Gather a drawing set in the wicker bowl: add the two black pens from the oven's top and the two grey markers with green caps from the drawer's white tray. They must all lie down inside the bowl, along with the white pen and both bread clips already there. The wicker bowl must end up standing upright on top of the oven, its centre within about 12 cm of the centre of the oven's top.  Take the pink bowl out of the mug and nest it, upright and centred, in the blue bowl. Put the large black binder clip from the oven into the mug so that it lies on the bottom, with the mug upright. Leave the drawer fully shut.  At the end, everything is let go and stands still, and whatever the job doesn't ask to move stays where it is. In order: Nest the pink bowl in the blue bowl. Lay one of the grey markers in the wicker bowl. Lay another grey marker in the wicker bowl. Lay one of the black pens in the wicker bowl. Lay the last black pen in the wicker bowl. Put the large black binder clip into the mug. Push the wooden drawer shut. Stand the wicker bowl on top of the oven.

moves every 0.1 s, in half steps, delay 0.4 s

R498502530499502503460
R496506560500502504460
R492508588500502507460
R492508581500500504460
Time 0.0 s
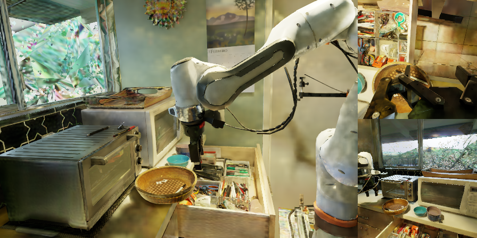C512 R517584438513598515483517403088e621486404

R491508586500500504464
R488506589502500506474
R484504601503500508483
R486502585502500506492
R485502588
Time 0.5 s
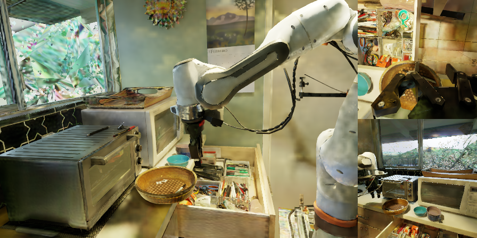C512 R517586449511598514480516403048e620486405

R483502592502498506500
R480502603503500508500
R485502588
R486502590
R484502593503498505500
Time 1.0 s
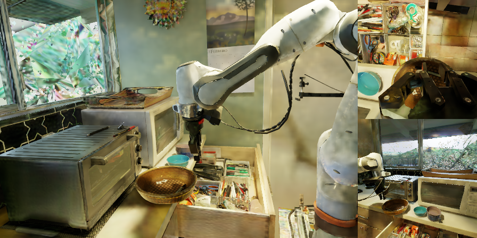C512 R516587463507599513478515404030e616486408

R482502605502500506500
R485502588
R485502591500500504500
R481504593502500506500
R479504601501500509500
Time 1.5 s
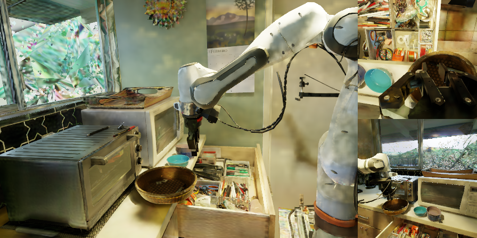C512 R515588478503599513475514404030e612486412

R482504583500500507500
R481504586499500506500
R479504590498500508500
R477504601498500508500
R480502584498500508500
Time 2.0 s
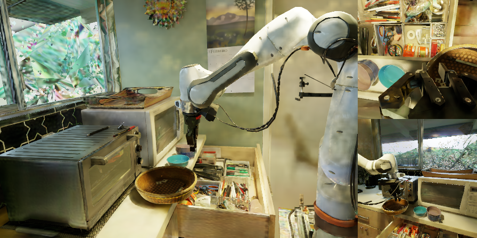C512 R514590494500599515473514405030e606487417

R479504590500500507500
R476506592500500507500
R475506602498500508500
R477506586500500507500
R475508590500500507500
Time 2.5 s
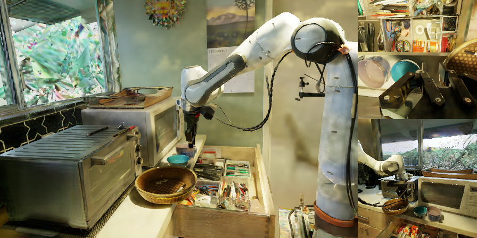C512 R513591508497599514471513405030e599489423

R472508594500500507500
R471508599501500509500
R473506588500500507500
R474508581500500507500
R474506571500500507500
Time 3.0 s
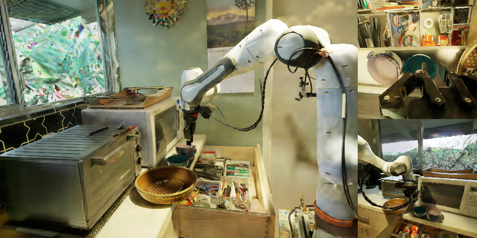C512 R511592521494599513469511406030e593492430

R474504564500498507500
R477502557
R480500551
R483500544500498504500
R486498537
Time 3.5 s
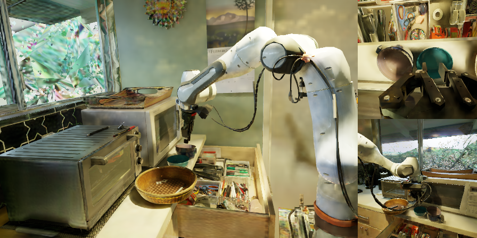C512 R508595534491599513467510406030e587496436

R487498535
R488498534
R489498531499500503500
R490498525
R491496520
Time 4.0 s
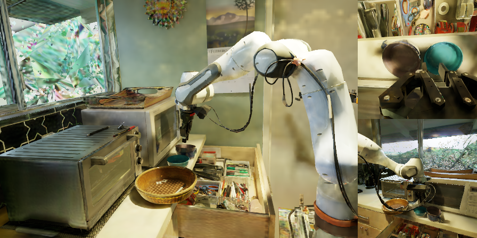C512 R506596540489598514467510406030e584499440

R494494516
R496494512
R497494509
R497494509
R498496508
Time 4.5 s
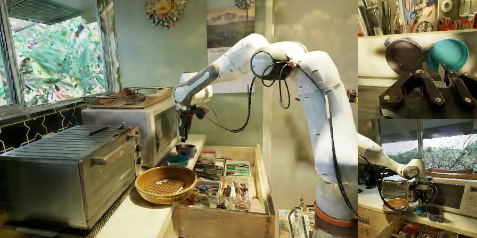C512 R505596543489598515466510406030e582500441

R499498506
hold
hold
hold
hold
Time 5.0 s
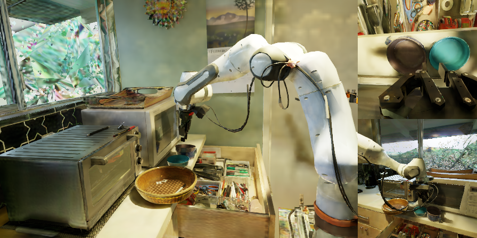C512 R504595544488598514466509406030e582501442

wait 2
R496520505
R490540511
R490538511
R486544519502500503500
R484542522
R484540522505500504500
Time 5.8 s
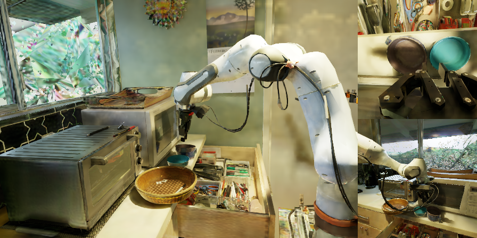C512 R504597544488598513467508406030e581502443

R486528519
R486524516
R487520513
R488520510
R489514509
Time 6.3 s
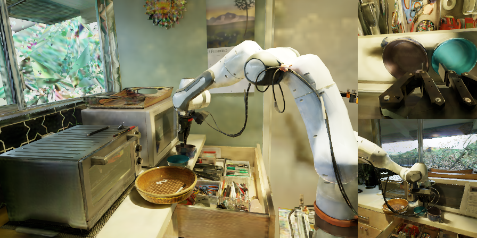C512 R503605546489599512467508406030e578505446

R489516509
R489516509
R489514509
R490514511
R490512511
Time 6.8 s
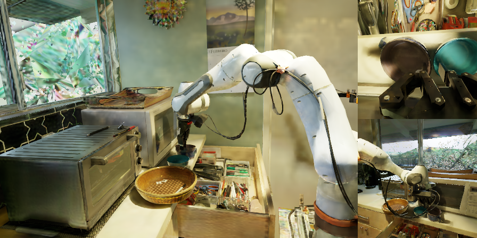C512 R503608546489599513467508406030e577507447

R491508508
R491506508
R490502506503498505470
R492500505503498505470
R493500507503500505474
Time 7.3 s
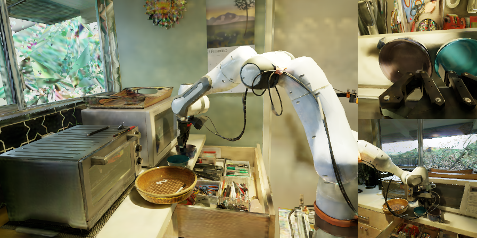C512 R502611547489599513467508406030e576508448

R493500507502500503483
R495502503502500503493
R497502502
hold
hold
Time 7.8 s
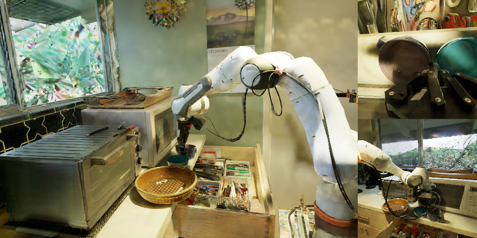C512 R502611547488598513467508406004e576508448

hold
hold
hold
hold
hold
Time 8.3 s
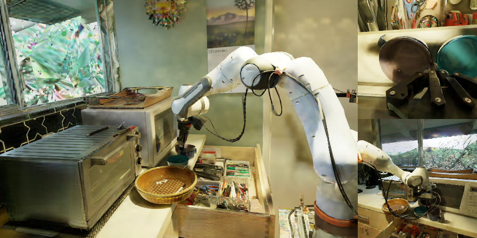C512 R501611548487598514467509406004e577507448

hold
R502502496
R502502496
R502502496
R502502496
R502502496
R502502496
R502480496
R502460496
R498418482502500496496
R494378468506500494496
R485392443507500493496
R481422422509504492496
R481462408508506490496
R492486424506506491496
R492496429507506493496
R492498432508506495496
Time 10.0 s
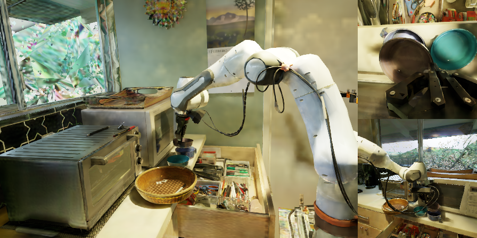C512 R497598543486598516469511406004e579503443

R487498425510506494497
R489492438509506496497
R493510452509506496497
R498524468508506497497
R501532480508506497497
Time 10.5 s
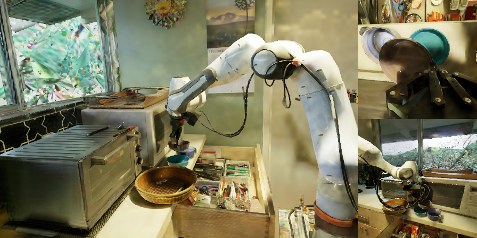C512 R493600527490598518470514406004e580499437

R502532492506506498497
R500528500506506498497
R498524508507506500497
R496518512507506500497
R494514513506506498497
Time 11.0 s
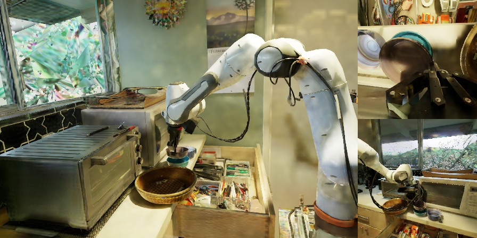C512 R491607518491598519470515406004e580498434

R494510513506506498497
R493504514506506498497
R493504514506506498497
R493506514506504498497
R493506514506504498497
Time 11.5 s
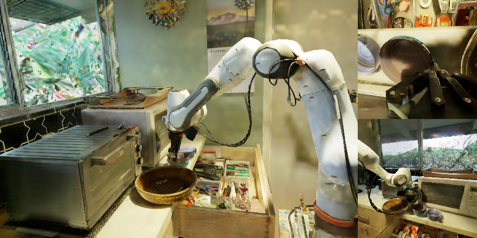C512 R492613517491598519470516406004e579499434

R493502514506504498497
R493496514506504498497
R494494513506504498497
R494494513506504498497
R493494512504504500497
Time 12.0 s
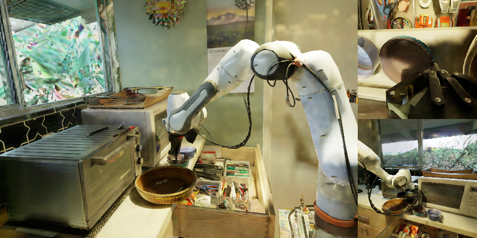C512 R492615517491598519470516406004e578500435

R494494509
R493494507
R494494506
R498498504
R500500504
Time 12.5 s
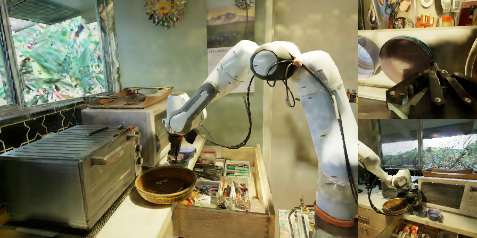C512 R492615518491597521468518407004e578500435

hold
hold
hold
hold
hold
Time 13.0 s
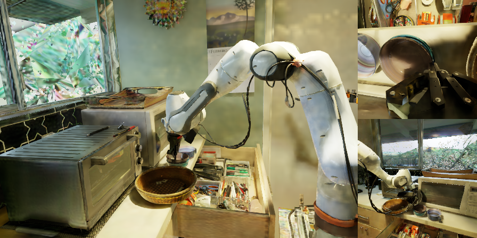C512 R491615519491597522468518407004e577500435

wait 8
R501498497500500500530
R501498497500500500530
R501498497500500500527
R502498499500500500518
R502498499500500500509
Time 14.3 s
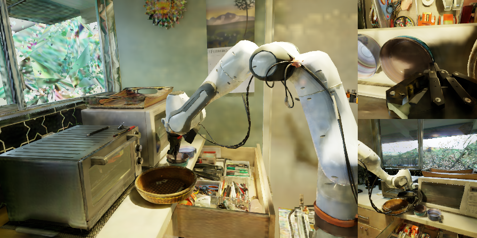C512 R491615519492597522468518407006e577501435

hold
hold
hold
hold
hold
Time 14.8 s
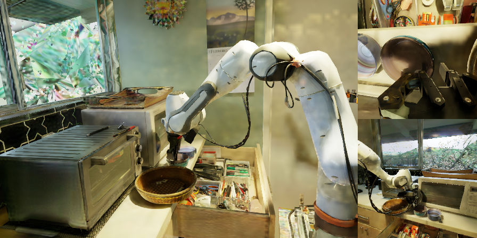C512 R491615519492597522468518407033e578500435

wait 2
R505470492
R506442487
R534420495496500498500
R564408507493500497500
R586436526493500497500
R593468538
R595502541494498502500
R572518527494496502500
R566524529494496502500
